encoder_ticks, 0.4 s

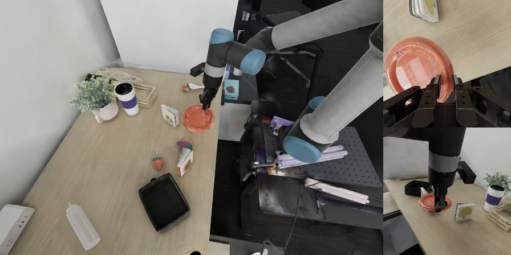R joints -213 -92 129 -126 -78 -5, 429 -60 161, 10 19 -98, -47 -86 -21, 18. Camera 427 506 766, 7 -58 -81, -99 -12 0
-380,997,3520,615,1163,1994,18

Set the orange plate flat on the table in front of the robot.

-418,983,3533,626,1168,1953,0
